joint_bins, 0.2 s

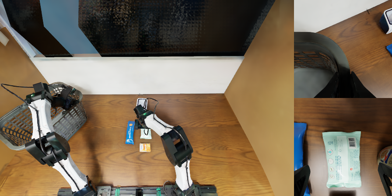R joints 31 115 83 -42 9 30, 387 -48 83, 32 -1 -95, 1 -100 1, 97. L joints 29 117 124 -71 39 52, 456 388 286, 60 -38 -71, -53 -85 1, 16. Camera -49 -47 916, 64 -1 -77, -2 -100 0

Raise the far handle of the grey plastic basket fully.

130 116 120 130 130 128 255 130 122 117 137 135 125 33
